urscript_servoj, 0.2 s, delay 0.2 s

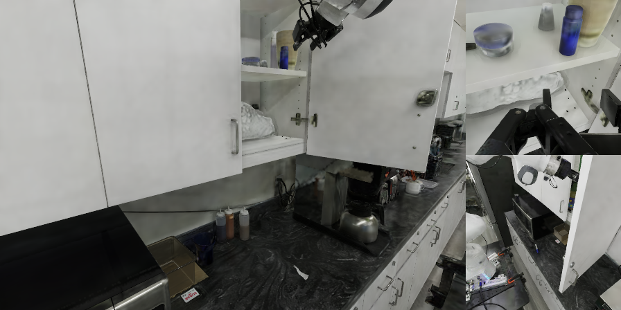R joints -65 -28 56 -134 53 179 148, 616 -141 851, 83 -36 -42, -38 -92 4, 57. Camera 147 513 685, 77 -59 -23, -61 -79 -2
servoj([-1.1350, -0.4945, 0.9756, -2.3310, 0.9305, 3.1205, 2.5817])
rq_move(91)

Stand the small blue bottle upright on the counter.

servoj([-1.5528, -0.5246, 1.3121, -2.1437, 0.9598, 3.1135, 2.7005])
rq_move(94)
